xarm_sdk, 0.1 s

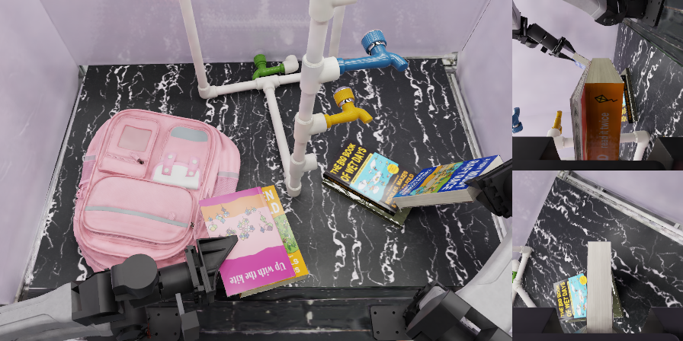R 207 -384 223, 65 -3 -76, -66 -52 -54, 24. L 112 85 197, 30 -94 -16, -6 15 -99, 30. Camera -175 17 953, 51 2 -86, 0 -100 -3
right.set_servo_cartesian([206.8, -384.0, 223.4, -144.7, -20.9, -66.0])
right.set_gripper_position(277)
left.set_servo_cartesian([111.9, 85.1, 197.5, -99.2, -0.7, -162.2])
left.set_gripper_position(343)

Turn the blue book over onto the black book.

right.set_servo_cartesian([262.3, -366.9, 244.5, -124.5, -20.2, -68.9])
right.set_gripper_position(0)
left.set_gripper_position(0)
